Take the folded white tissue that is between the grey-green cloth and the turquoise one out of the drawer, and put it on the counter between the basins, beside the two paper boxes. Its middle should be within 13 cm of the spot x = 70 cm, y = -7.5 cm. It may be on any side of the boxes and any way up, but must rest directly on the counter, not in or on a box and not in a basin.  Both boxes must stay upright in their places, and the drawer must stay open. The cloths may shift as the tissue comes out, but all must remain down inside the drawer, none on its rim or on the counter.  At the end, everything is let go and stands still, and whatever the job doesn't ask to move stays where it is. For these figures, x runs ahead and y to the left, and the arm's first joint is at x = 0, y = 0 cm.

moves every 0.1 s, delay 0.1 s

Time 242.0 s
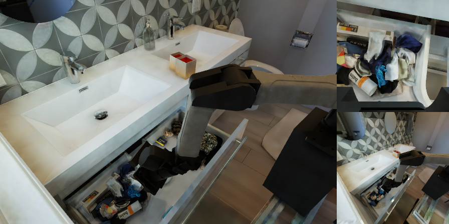C541 R482680351445579526544501590045

hold
R498498501
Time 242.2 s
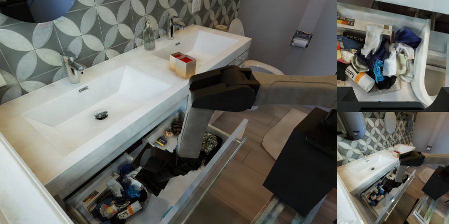C541 R483682351446580526544500590045

R498498500
R498498500
R498498500
R498498500
R498498500
R498498500
R498498500
R498498500
R498498500
R498498500
R498498500
R498498500
R499498500
R499499500
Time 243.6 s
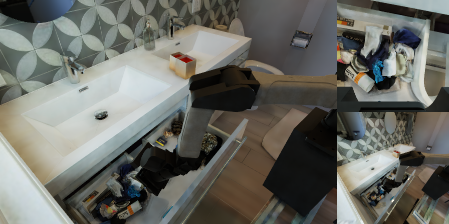C541 R483681351446580526544500590045

R495503500
R491508500
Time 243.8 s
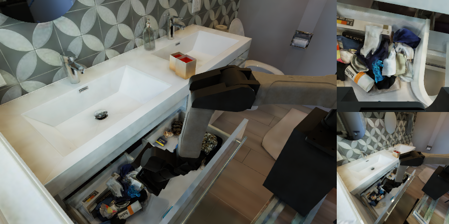C541 R484682351446580526544500590045

R487513501
R491521502
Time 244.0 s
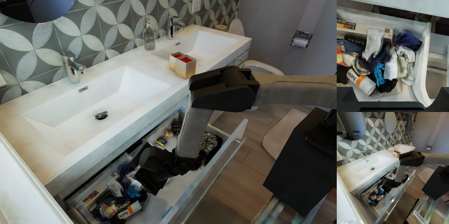C541 R480681351444578526544502590045

R500528503500500496500
R507532504500501494500
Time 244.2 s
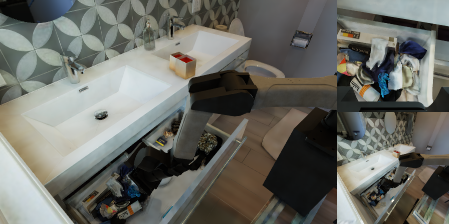C541 R476681351441577526544503590045

R508532505500500493500
R505529506500500494500
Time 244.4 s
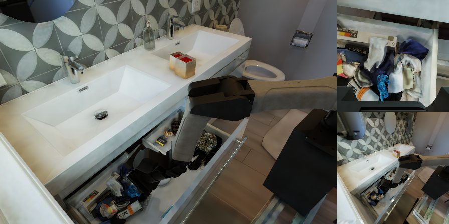C541 R474684352441576526544503590045

R501524506500500494500
R499520507500500495500
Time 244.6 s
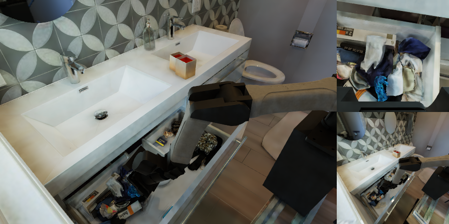C541 R473688353442577527545503589045

R499515506500499494500
R501513506500499494500
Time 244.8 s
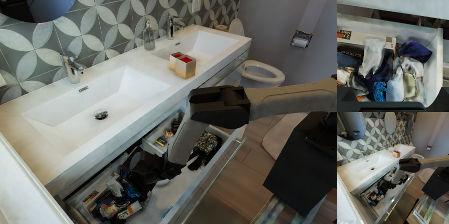C541 R471689354442577527545503589045

R503513505500499494500
R504514505500499494500
